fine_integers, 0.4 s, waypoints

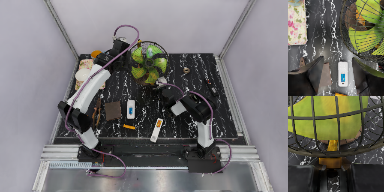R 414 -41 73, 92 38 -12, 39 -92 2, 22. L 402 142 291, 75 1 -66, 0 -100 -1, 56. Camera -176 9 951, 51 2 -86, 1 -100 -2
41410,-4129,7294,-21372,-4486,-18981,2200,40220,14174,29100,-28534,21,-12813,5609

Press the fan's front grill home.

40601,-1303,7700,-22430,-2288,-20141,0,40225,14173,29100,-28533,23,-12813,5548
